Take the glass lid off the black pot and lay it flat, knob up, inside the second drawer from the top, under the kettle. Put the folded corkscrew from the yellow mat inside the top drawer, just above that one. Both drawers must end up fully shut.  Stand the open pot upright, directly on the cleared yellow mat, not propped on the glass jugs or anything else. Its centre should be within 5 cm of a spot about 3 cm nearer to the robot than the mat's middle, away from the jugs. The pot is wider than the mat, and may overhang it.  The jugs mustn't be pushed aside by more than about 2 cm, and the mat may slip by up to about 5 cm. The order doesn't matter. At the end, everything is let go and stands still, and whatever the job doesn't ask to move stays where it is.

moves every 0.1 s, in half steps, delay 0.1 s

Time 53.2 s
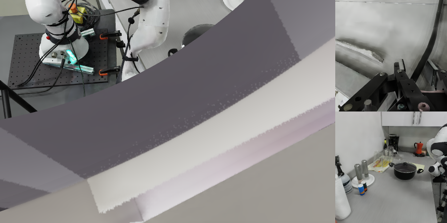C567 R465792335474556422589546503034e469664446

R464516543510510500500
R450524550518520502500
R440532557526530502500
R443528548527530503500
R435530543533534506500
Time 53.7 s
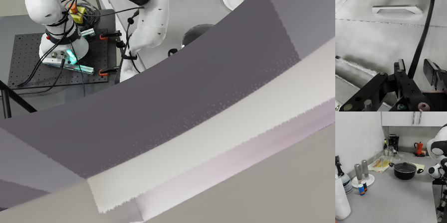C567 R459799344468562429589545499034e469662442

R432532543538538505500
R426538548543544506500
R427542549546546507500
R429542548547544508500
R431544544546542509500
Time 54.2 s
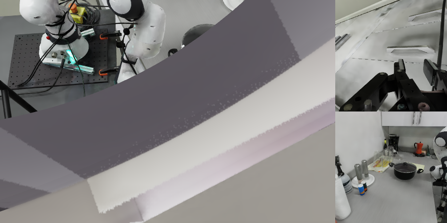C567 R446809352452574453587548487034e466656422

R451528532535530507500
R449530529532526511500
R442534529533522516500
R448530530532520517500
R437538522532514521500
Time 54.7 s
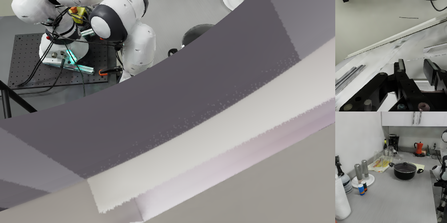C567 R436816357441577476581556482034e460656403

R427546515534510527500
R432544511531508527500
R429546504529500534500
R424546497528492539500
R426542489526484543500
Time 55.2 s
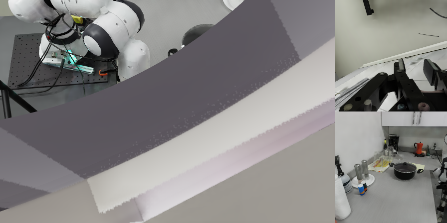C567 R423822358427567487568572489034e456665395

R431540485522480545500
R448538475521472544500
R463534465517466542500
R488530452514456537500
R507526444510452532500
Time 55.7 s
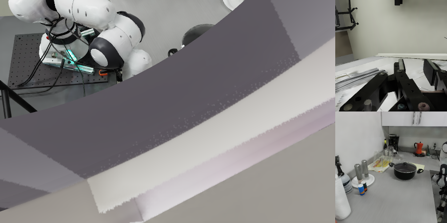C567 R414828354415549479549587505034e456680398

R528524436508448526500
R543520433506446523500
R558516432505446518500
R565514432505448514500
R549510448505462511500e498528514
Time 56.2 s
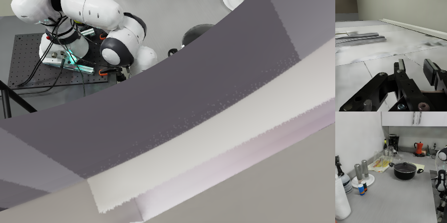C567 R423832343423540450535591520034e459690407

R553512450505464507500e495522506
R551514451505466504500
R545512456505472504500
R541512461504474502500
R537510466503478500500
